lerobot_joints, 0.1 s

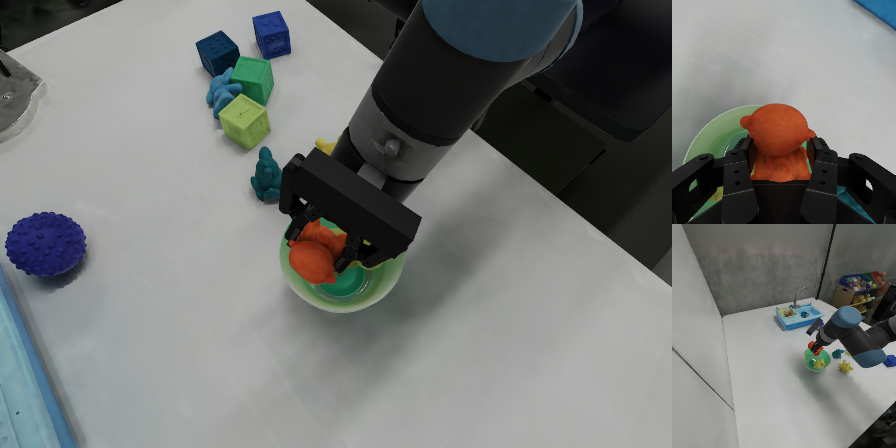R joints -176 -56 117 -174 -99 -20, 609 140 137, 40 -13 -91, 32 -91 27, 44. Camera 713 280 533, -31 -33 -89, -75 66 1
{"j1.pos": -175.7, "j2.pos": -56.2, "j3.pos": 116.6, "j4.pos": -173.7, "j5.pos": -99.2, "j6.pos": -19.6, "grip.pos": 52}

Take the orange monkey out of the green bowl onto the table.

{"j1.pos": -181.0, "j2.pos": -57.9, "j3.pos": 104.6, "j4.pos": -148.7, "j5.pos": -98.4, "j6.pos": -31.3, "grip.pos": 4}
